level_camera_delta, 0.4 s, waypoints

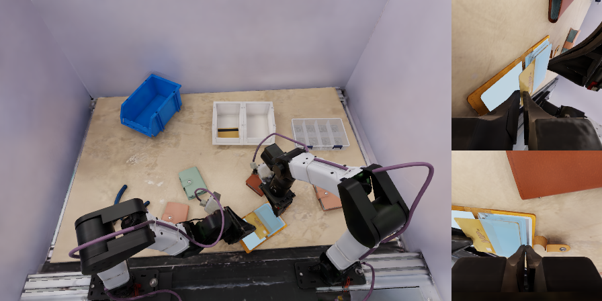R 162 839 291, -16 98 -12, 83 20 53, 0. L 72 841 238, 67 59 46, 48 -81 33, 4. Camera 864, -1 84 54, 100 1 0

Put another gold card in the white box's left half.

R505513501500499497500 L478495487499499501496
